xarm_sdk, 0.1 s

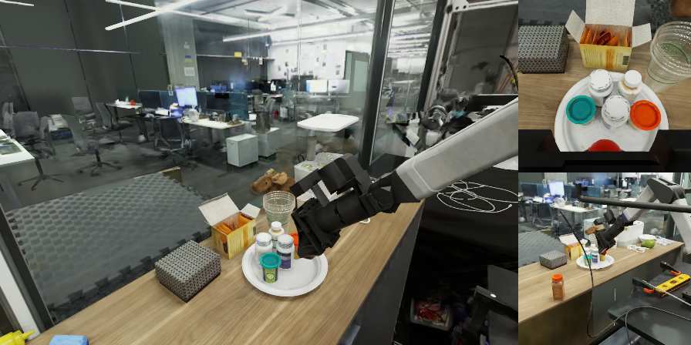R 541 -3 93, 74 6 -67, 8 -100 0, 34. Camera 300 416 472, 63 -69 -36, -75 -66 -2
arm.set_servo_cartesian([540.8, -2.8, 93.1, -179.6, -48.2, 4.4])
arm.set_gripper_position(387)

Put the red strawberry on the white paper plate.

arm.set_servo_cartesian([543.4, -22.5, 90.8, -180.5, -46.8, 5.2])
arm.set_gripper_position(0)
